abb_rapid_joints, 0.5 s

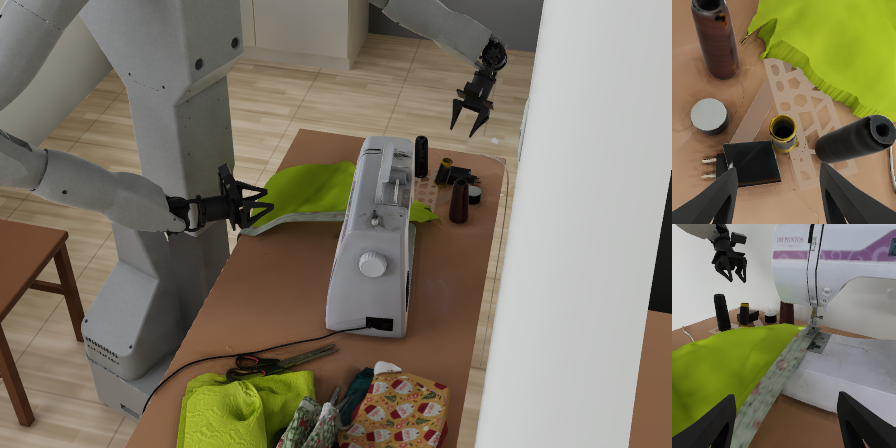R joints 13 -46 53 99 -16 34 -2, 281 -42 174, 61 80 -3, 80 -60 1, 61. L joints 23 50 -32 -44 14 -22 84, 502 514 152, -1 -71 -70, -98 -13 15, 51. Torso joints -65. Base. Camera 1281 -1221 1347, -44 64 -63, 83 56 0
T_ROB_R: MoveAbsJ [13.4,-45.7,52.9,98.8,-16.1,33.9,-2.0], vmax, fine, tool0;
T_ROB_R: g_MoveTo 61.4;
T_ROB_L: MoveAbsJ [22.6,50.2,-31.6,-44.3,13.9,-22.0,84.5], vmax, fine, tool0;
T_ROB_L: g_MoveTo 51.0;
Set_torso [-65.0];
Set_base [0.0,0.0,0.0];

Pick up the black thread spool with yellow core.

T_ROB_R: MoveAbsJ [13.4,-45.6,53.1,98.8,-16.2,33.9,-2.0], vmax, fine, tool0;
T_ROB_R: g_MoveTo 61.8;
T_ROB_L: MoveAbsJ [22.8,50.3,-32.9,-44.3,14.5,-22.2,84.5], vmax, fine, tool0;
T_ROB_L: g_MoveTo 51.4;
